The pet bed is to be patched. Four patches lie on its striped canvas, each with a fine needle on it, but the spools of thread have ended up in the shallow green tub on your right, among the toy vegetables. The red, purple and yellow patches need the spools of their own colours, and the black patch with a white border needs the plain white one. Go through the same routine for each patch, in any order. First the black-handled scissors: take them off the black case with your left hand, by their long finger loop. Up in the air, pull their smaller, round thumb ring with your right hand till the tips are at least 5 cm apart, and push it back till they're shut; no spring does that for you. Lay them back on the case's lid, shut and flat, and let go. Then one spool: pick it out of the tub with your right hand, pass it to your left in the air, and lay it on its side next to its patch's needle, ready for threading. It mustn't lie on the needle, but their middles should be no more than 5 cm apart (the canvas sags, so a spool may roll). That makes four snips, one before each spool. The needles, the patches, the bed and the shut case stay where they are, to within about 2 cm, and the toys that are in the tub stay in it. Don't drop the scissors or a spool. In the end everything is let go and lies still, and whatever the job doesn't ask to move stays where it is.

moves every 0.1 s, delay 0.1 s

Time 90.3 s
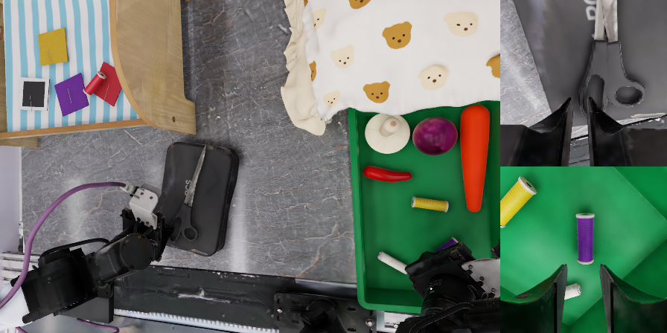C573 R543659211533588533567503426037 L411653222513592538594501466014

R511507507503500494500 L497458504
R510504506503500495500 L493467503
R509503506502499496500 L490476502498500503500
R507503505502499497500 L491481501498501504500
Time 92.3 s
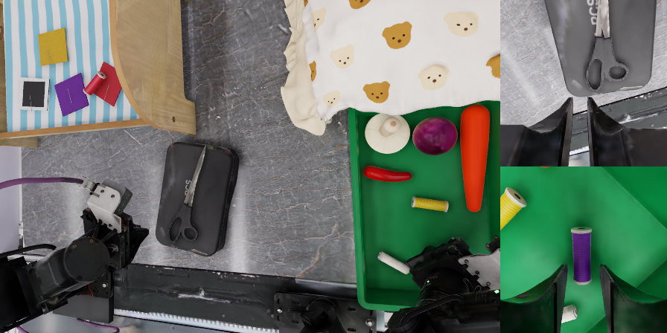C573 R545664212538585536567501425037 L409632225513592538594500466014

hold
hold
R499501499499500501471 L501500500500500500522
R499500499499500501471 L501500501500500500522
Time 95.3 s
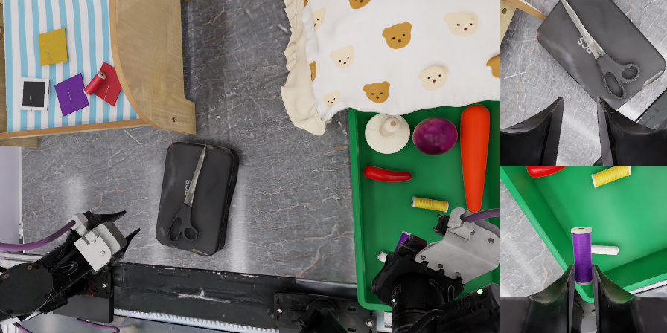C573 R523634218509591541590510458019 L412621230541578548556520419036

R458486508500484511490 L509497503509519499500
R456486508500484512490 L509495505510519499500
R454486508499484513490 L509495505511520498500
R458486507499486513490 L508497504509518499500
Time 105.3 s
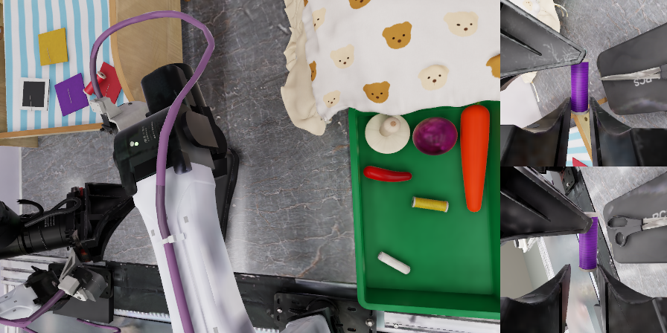C573 R431612237421553469531579554029 L424611241580559513462566435019

R511496490522492495500 L469496510494495500490
R510502489522492494500 L473499510491493499490
R509508489522491493500 L473501513488490498490
R508511495517493493500 L480499511490491497490
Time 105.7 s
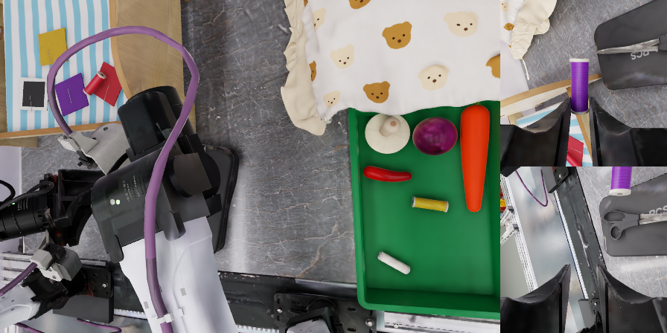C573 R434606231424560474527565571029 L411612248576562519469561427019

R508508496521493494500 L476498516488487497490
R508506496524492494500 L477498518486486496490
R509507492527491493500 L471499523483483496490
R508504490530490493500 L466501528482480496490
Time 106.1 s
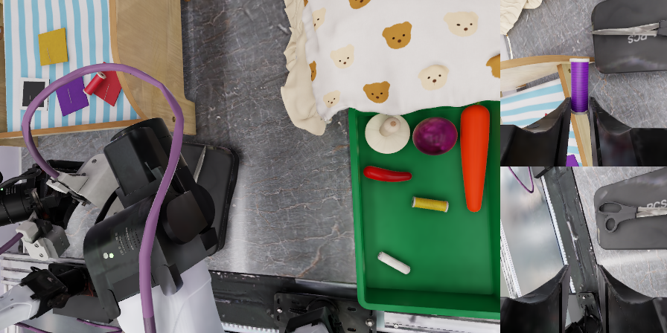C573 R436607225428566478524552582029 L402613253573564523481552417019

R508503493531491494500 L467503527481480496490
R508504496531491493500 L468503524481480496490
R508505498531492493500 L468502524481480495490
R507504499531492493500 L467502525481479495490
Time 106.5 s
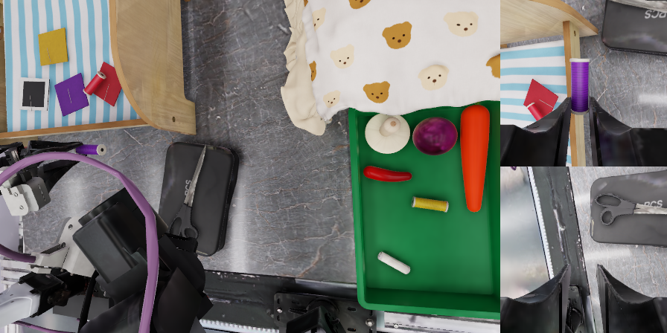C573 R438606216433573487514530594029 L389616263568568528501537407019

R507504500531493493500 L467503525481479495490
R507501501531493494500 L467504525481479496490
R506501502531494494500 L467504524481479496490
R505500503531494494500 L467504524481480496490
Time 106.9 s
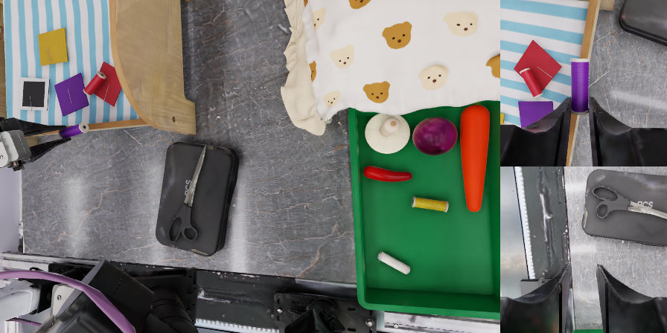C573 R441606208437578498503505600029 L378618272561572531524521405019

R502500510524498495500 L477502516485485496490
R500499513522499496500 L481504515488488497490
R499499516520501497500 L485505512490490497490
R498499513519500497500 L485504515492491498490
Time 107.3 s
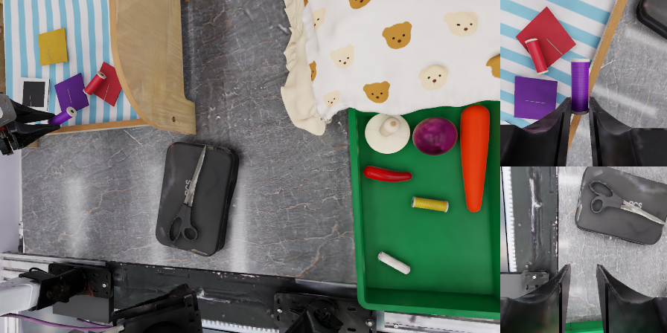C573 R443606203439579507495488599029 L370620277558576531538509408019

R497497512517500498500 L485504516493492498490
R496495514516502499500 L488504514495494498490
R495496516514503499500 L491502512496496498490
R494497515512503499500 L493501510497497499490
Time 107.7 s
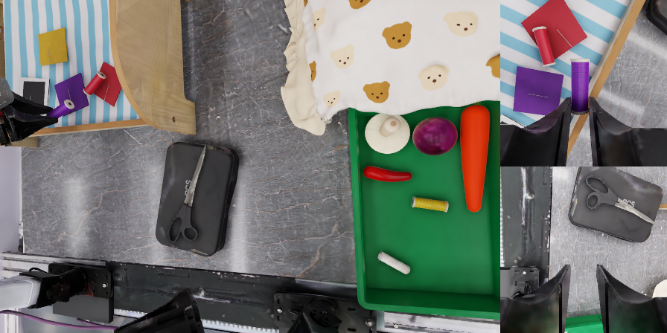C573 R445606201441579513490477597029 L366623281556577530545502411019

R494496516511504500500 L493500511498497499490
R493496515510504500500 L494501511499498499490
R493496514510503500500 L493502511499498499490
R492495513509503501500 L493502511499498499490
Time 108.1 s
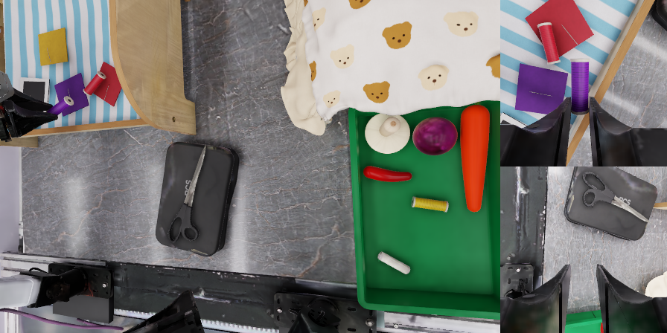C573 R446607201442580517487471595029 L364624283555578529547500412019

R492496514508504501500 L495500509
R492496514507504501500 L497498507
R491496515507505501500 L498496506
R491496515506505502500 L498496506
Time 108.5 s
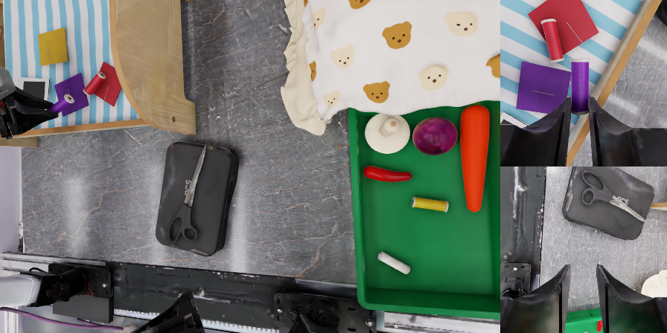C573 R446607201442580518486468594029 L363626284555578529548499412019

R491496514506505502500 L499496506
R492495512505504502500 L499497504
R494496509503503502500
R496497505
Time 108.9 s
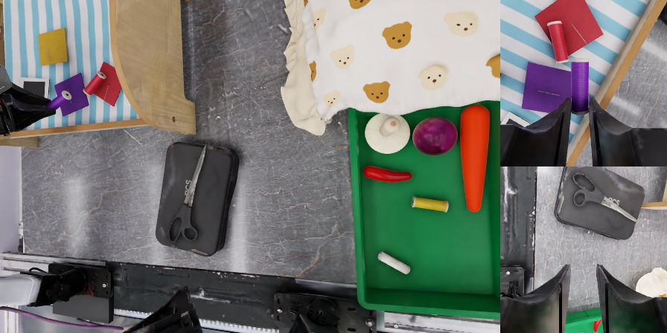C573 R445606203441578523489464593029 L362625286555578530548500413019

R498499503
hold
hold
hold
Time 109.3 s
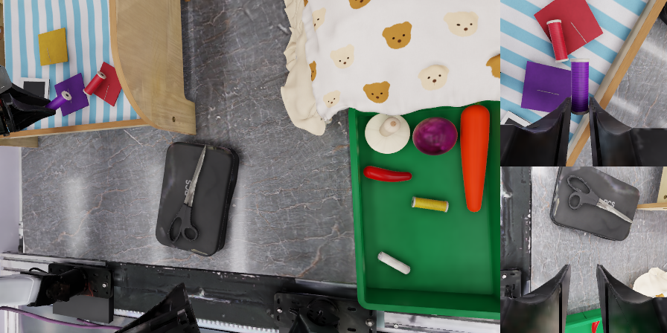C573 R444605204441577524490463592029 L362625286555578530549500413019

hold
hold
hold
hold
hold
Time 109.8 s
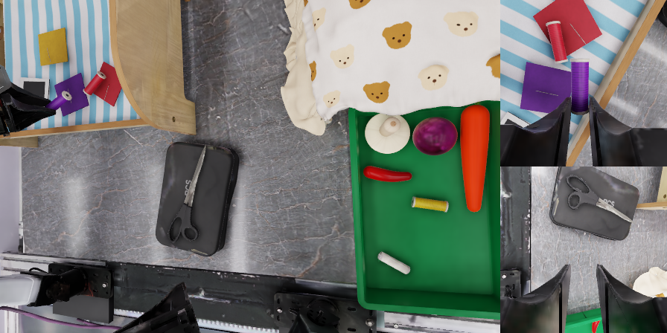C573 R444605204441577525490463592029 L363624286555578530548499413019

hold
L496506512502500500490
L493511523503500500490
L489519534505500500490
L488522538506500500490
L491517532507501500490
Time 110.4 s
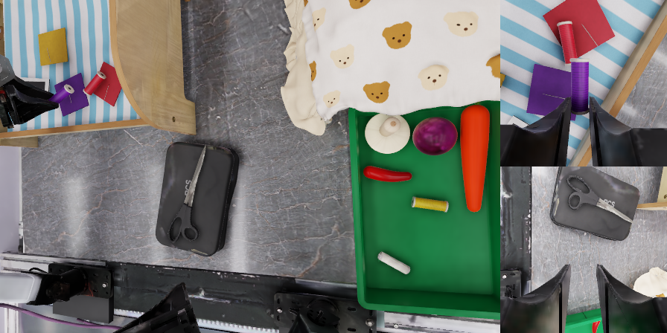C573 R444605204441577524490463592029 L361627290555578530550498413019

L494513527507502501490
L496509523507503501490
L497509520506503501490
L498507515505503501490
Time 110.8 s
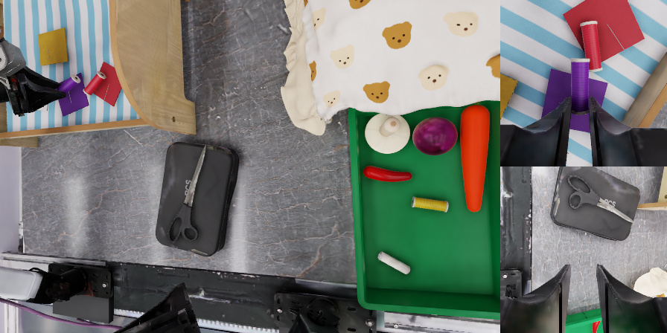C573 R444605204441577524490463592029 L359635298555577532551499414019

L498508510503502501490
L499507507502502501490
L499506507502502501490
L499507506502502501490
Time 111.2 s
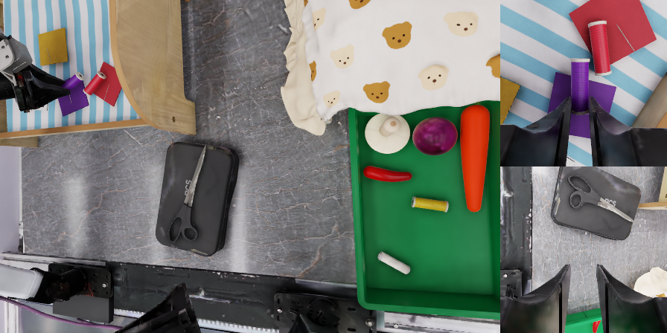C573 R444606204441577524490463593029 L358637299556577531551498414019

L500508505
L500508505501502501490
L499509504
L500509503
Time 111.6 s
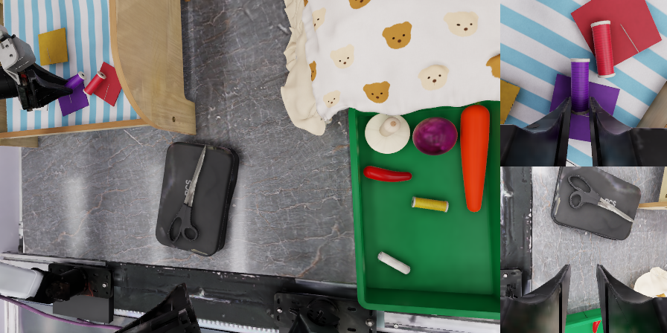C573 R444606204441577524490463593029 L358639300556577530551497414019

L500506502
L500502502502502501490
L500501503502502501490
L500501502502502501490
L500501502502502501490
L499501502502502501490
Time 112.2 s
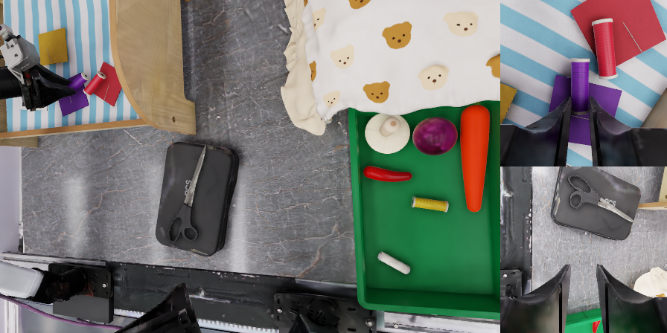C573 R444606204441577524490463592029 L358641300556578529550496414019

L499501502
hold
hold
hold
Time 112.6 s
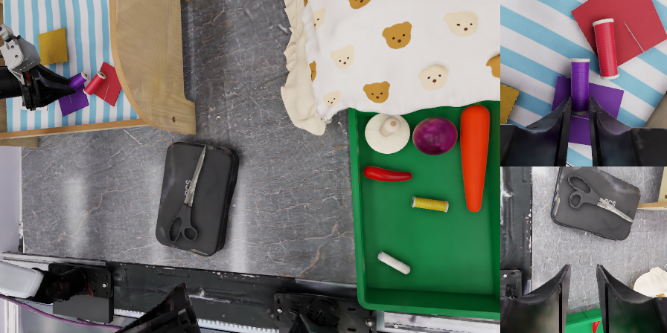C573 R444605204441577524490463592029 L358641301556578530549498413019

hold
hold
L500501500500500500517
L500500500500500500517
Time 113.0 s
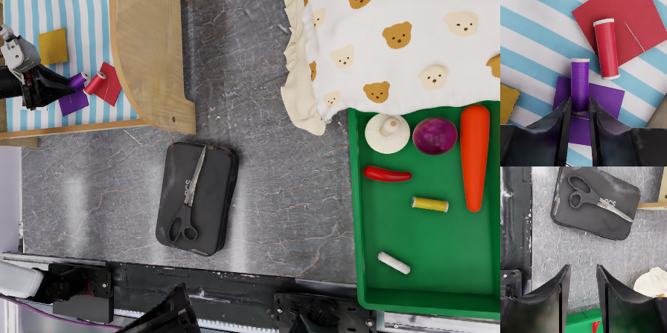C573 R444605204441577524490463592029 L358641301556578530549499413019

L500500500500500500515
hold
hold
hold
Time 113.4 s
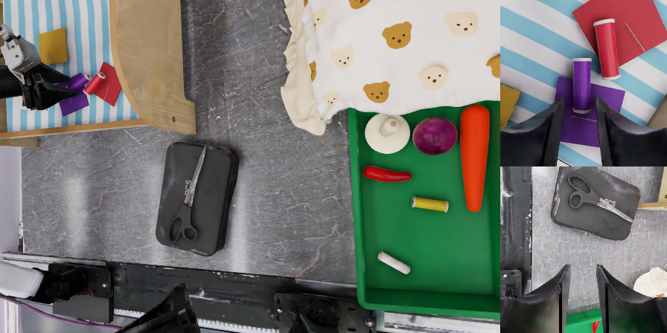C573 R444605204441577524490463592029 L358641301556578530549499413034

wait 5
L500497499
L500494499501500500500
L500486499503500500500
L500479499505500500500
L501466494504499500500
L502453490504499500500
L509443478501496500500
L516438468499494501500
L523449458496490502500
L527462454495488503500
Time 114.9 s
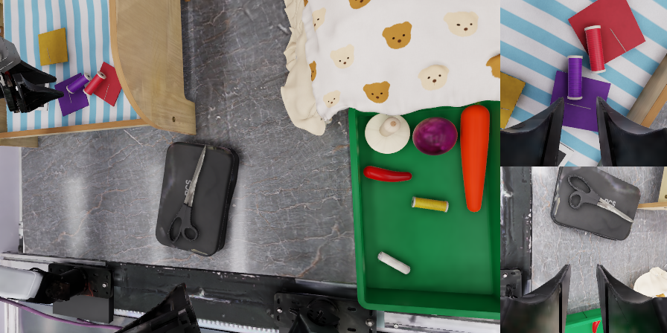C573 R444605204441577524490463592029 L359632298556577532550500413034

L528477452493486504500
L525491452491484504500
L522495457493482505500
L522496460494481505500
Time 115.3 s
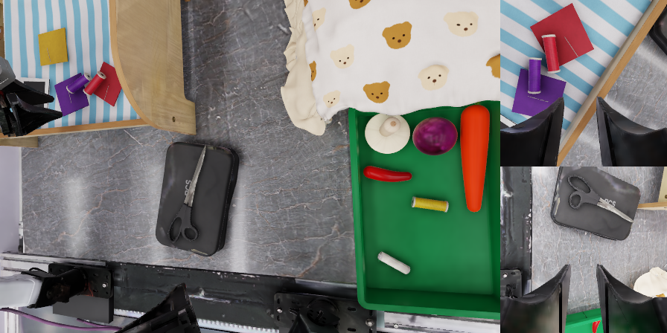C573 R444605204441577524490463592029 L370622284552580532556496418034

L514495472497484504500
L514494474499483504500
L514497474499482504500
L518501467498481505500
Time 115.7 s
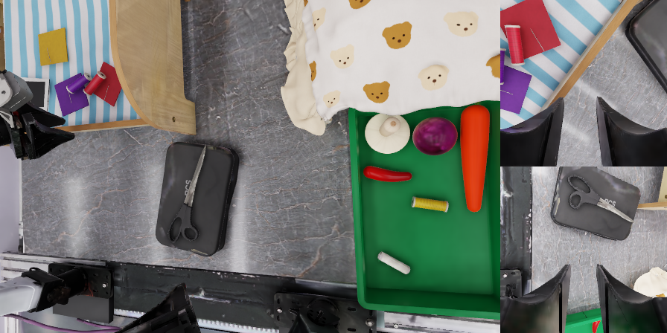C573 R444605204441577524490463592029 L377621274547582532563494423034

L515498474500485504500
L515498475501484504500
L513501475500482504500
L517505469499481504500
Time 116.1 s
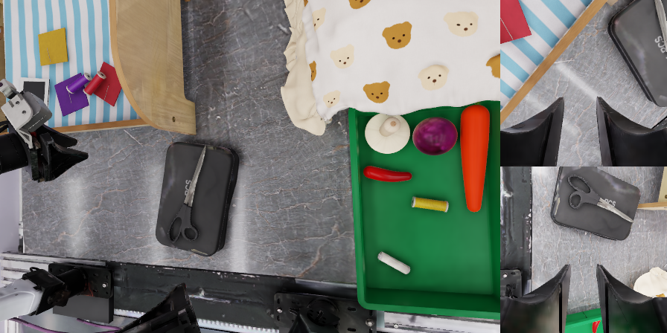C573 R444605204441577524490463592029 L384622264540585534572494430034

L514503476500484503500
L513504477501483503500
L512506477501482504500
L516510471501481504500
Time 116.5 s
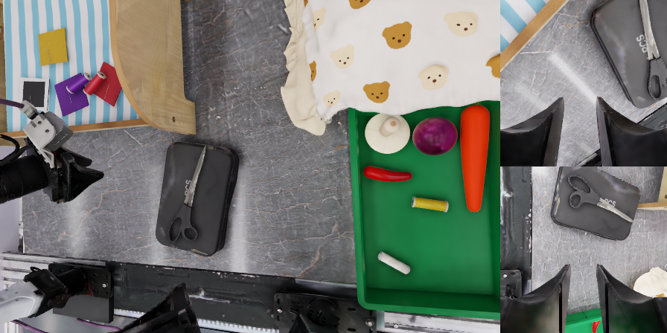C573 R444605204441577524490463592029 L390624254534588534578494438034

L513507477502484503500
L512508478502483503500
L511509480502481503500
L515512474502481504500
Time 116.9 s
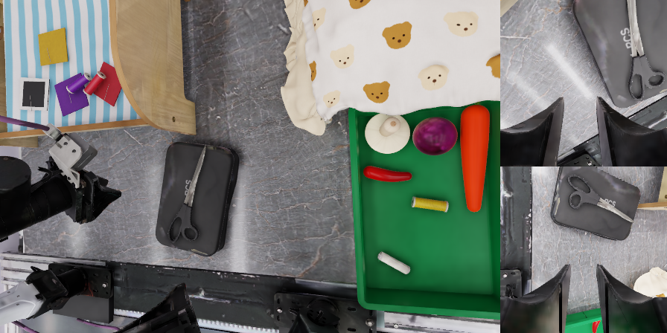C573 R444605204441577524490463592029 L397628245528590534583495445034

L511510479502484503500
L510514480502484503500
L508519480501482504500
L512525475501482505500
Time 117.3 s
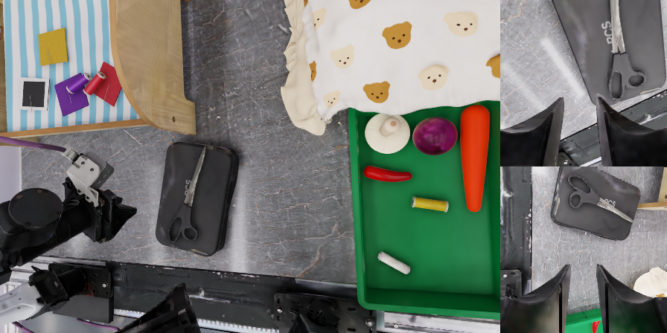C573 R444605204441577524490463592029 L403630236524591535588495453034

L510521480501486505500
L508522484502486505500
L504520489503487504500
L504521489504488504500
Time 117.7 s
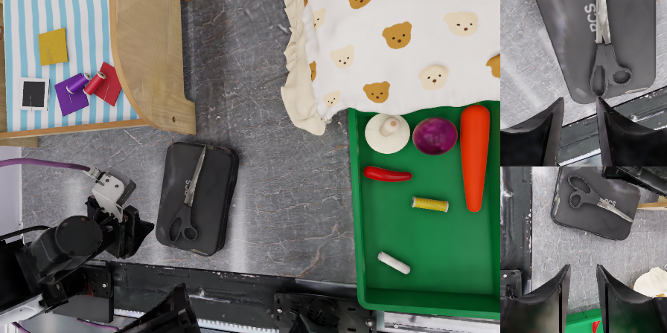C573 R444605204441577524490463592029 L409636228519592534592496460034

L504520489504490504500
L502518494504491503500
L500516499505492502500
L497515501505493502500
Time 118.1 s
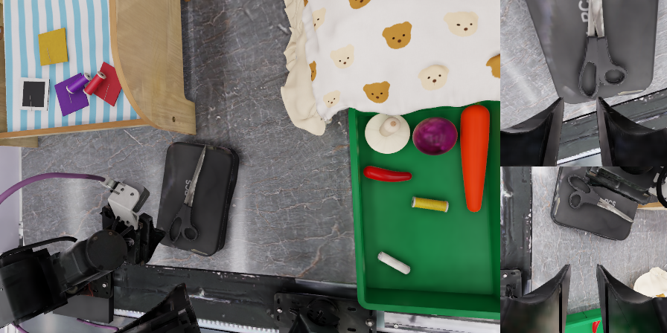C573 R444605204441577524490463592029 L411641223515593533594497465034

L497514501506494502500
L498513501506495503500
L497510503506496503500
L496510504505496503500
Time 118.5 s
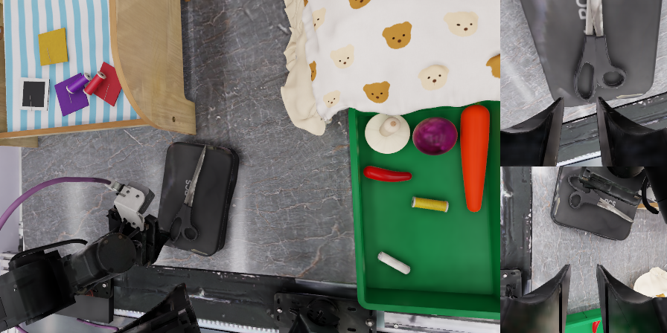C573 R444605204441577524490463592029 L412644222515593534594497467034

L494511505505496503500
L493511505505496503500
L492509505505496503500
L492507505505496503500
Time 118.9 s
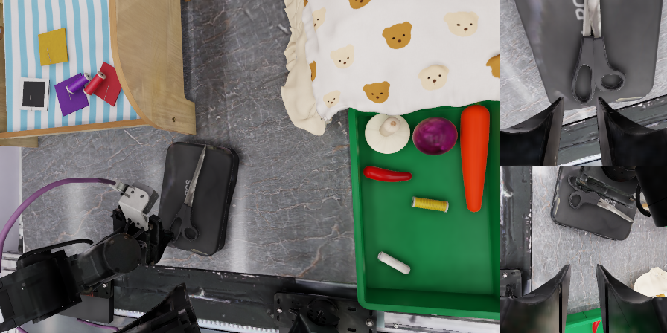C573 R444605204441577524490463592029 L413646222515593534594497467034

L493505505505496503500
L493504505505496503500
L492504505505497503500
L492504505505497503500
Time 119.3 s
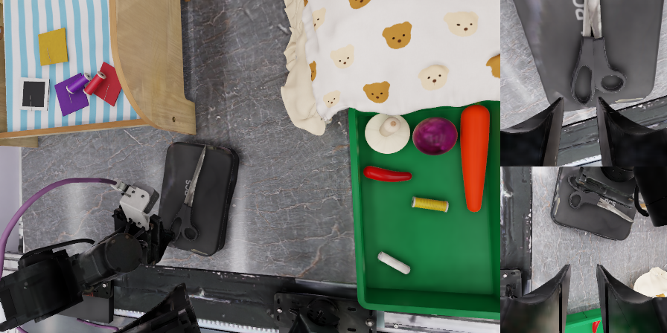C573 R444605204441577524490463592029 L413646222515593534595496468034

L493503504505497503500
L496500503504498502500
L498499503503499501500
L499499502
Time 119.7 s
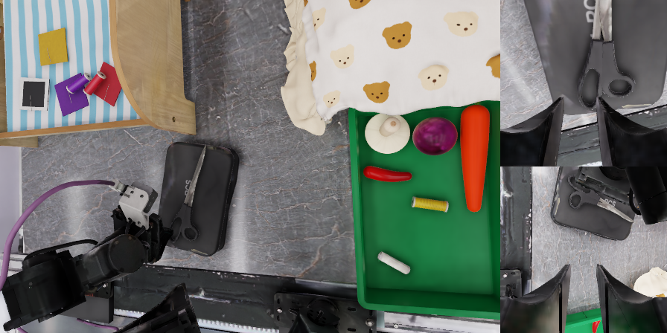C573 R444605204441577524490463592029 L411648223512592537595500470034

hold
hold
hold
hold
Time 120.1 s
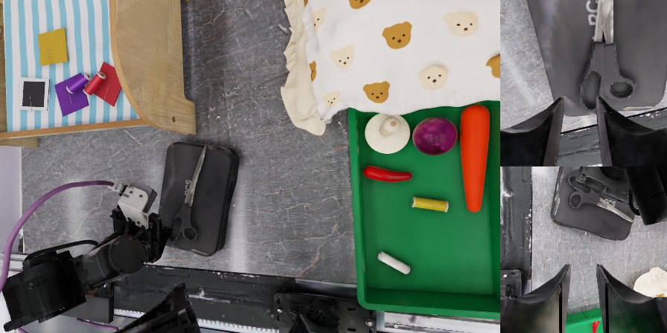C573 R444605204441577524490463592029 L411647223511592539595501470034

L501503499499499500486
L501507499499499500486
L501511499500498500489
L501515499
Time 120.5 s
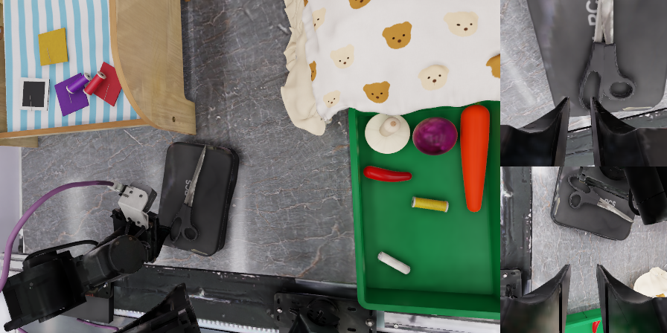C573 R444605204441577524490463592029 L411648223511592539596501471021

L502513499
L503512500
L504511500
L503512500
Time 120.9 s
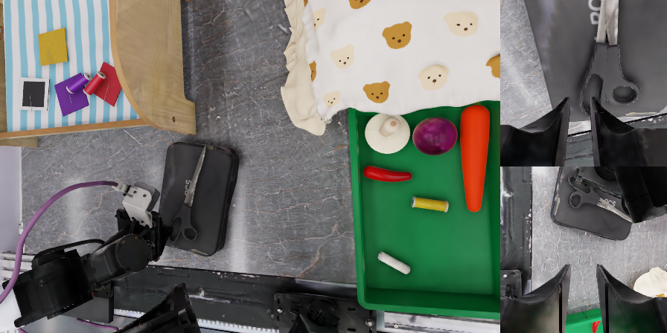C573 R444605204441577524490463592029 L411651223511591539596501472021

L502510500
L502510500
L502510500
L501509500
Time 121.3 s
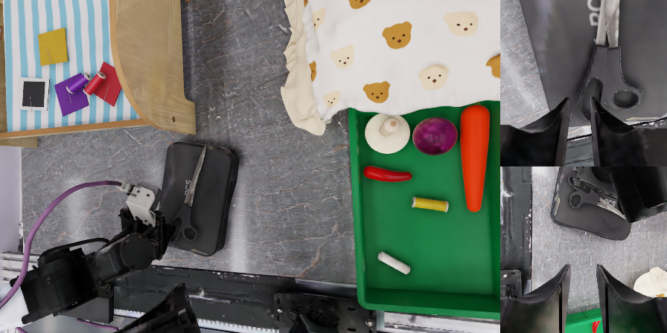C573 R444605204441577524490463592029 L411653223511591539596500472021

L501507500
L501505500
L501503500
L501503500
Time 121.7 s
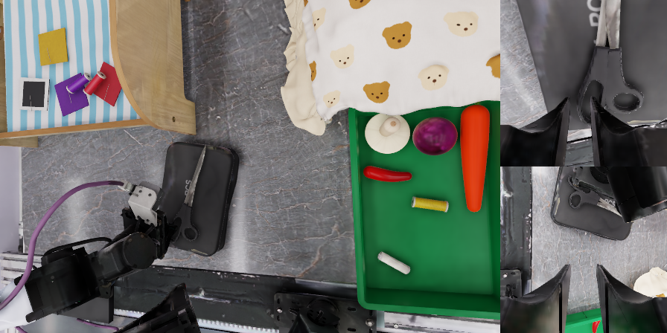C573 R444605204441577524490463592029 L411654223511591539596500472021

L500504499
L500503499
L501502500
hold
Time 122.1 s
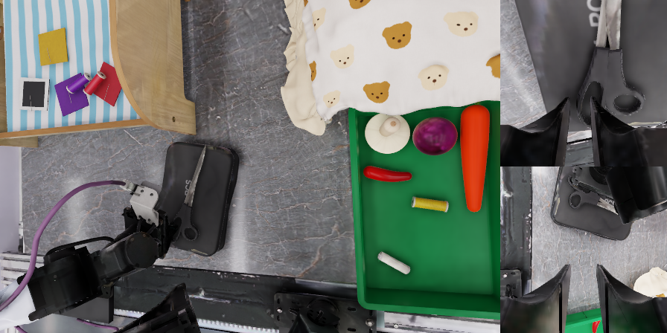C573 R444605204441577524490463592029 L411655223511592539596501472021

hold
hold
hold
L500499500500500499479
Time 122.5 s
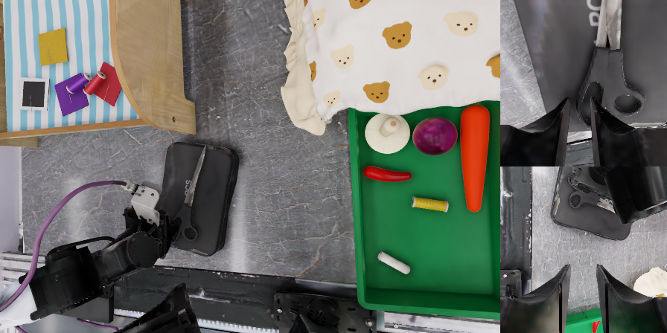C573 R444605204441577524490463592029 L411656223510592539596501472021

L501499500500500499479
L500499500500500500487
L499499499499500500493
L499499500499500500493
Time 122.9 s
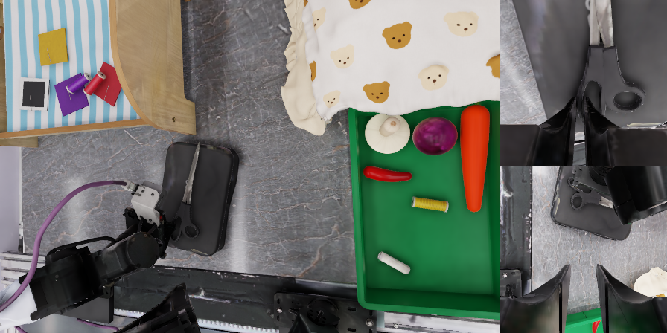C573 R444605204441577524490463592029 L412655223511591539596501472007

L499499500499500500493
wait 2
L500493499
L500487499
L500478499
L501469500500502499493
L504462502501506495493
